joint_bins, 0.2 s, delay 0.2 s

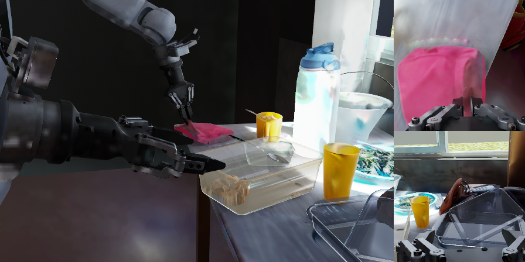R joints -98 61 70 134 41 -35 -28, 415 -323 234, 92 28 -28, 28 -96 -2, 90. L joints 124 21 -67 -94 -40 30 35, 500 410 51, 28 -7 -96, -89 -41 -23, 10. Camera 321 -835 431, 15 94 -31, 99 -16 1

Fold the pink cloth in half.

128 128 128 128 128 128 128 255 138 152 129 169 116 108 158 0
